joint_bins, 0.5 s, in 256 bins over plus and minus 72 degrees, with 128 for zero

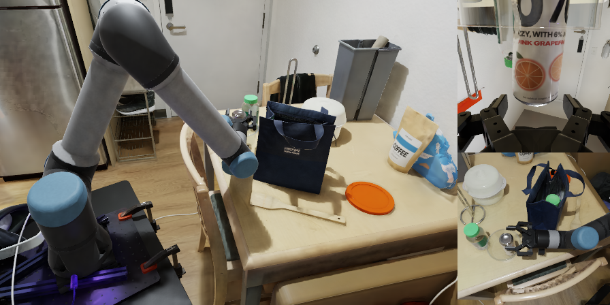R joints -193 -59 114 -77 27 18, 651 213 161, 61 78 17, -79 62 -3, 72. Camera 55 -607 675, 46 68 -57, 84 -55 2

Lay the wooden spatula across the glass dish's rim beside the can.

116 113 139 126 108 127 216
